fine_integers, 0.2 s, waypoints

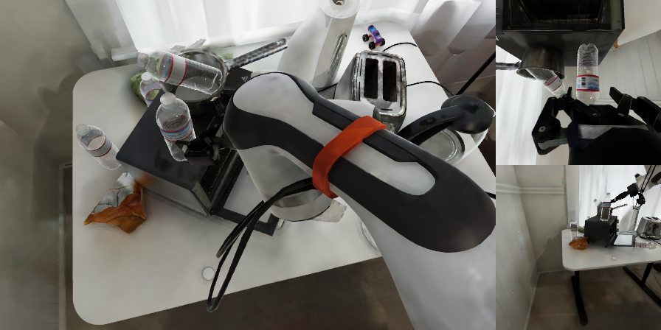R 654 294 341, 54 67 -51, -78 63 0, 88. Camera 322 268 856, 40 -10 -91, -26 -97 0
65450,29404,34058,-9223,19421,5277,8800

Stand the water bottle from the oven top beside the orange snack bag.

67354,31259,32848,-9229,19367,5224,8770
